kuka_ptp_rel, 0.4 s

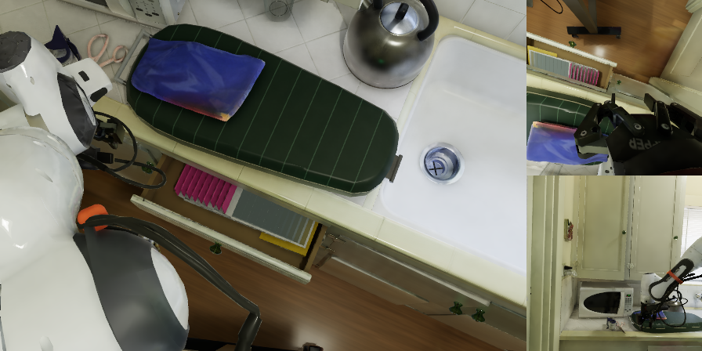R joints 30 13 2 -129 -3 141 33, 460 283 95, 0 -2 -100, -1 100 -2, 68. Camera 171 -82 997, 28 3 -96, 12 -99 0

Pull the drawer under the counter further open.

PTP_REL {A1 -0.98, A2 -2.36, A3 -1.56, A4 -8.11, A5 -0.49, A6 6.92, A7 1.47}
GRIP(67.8)
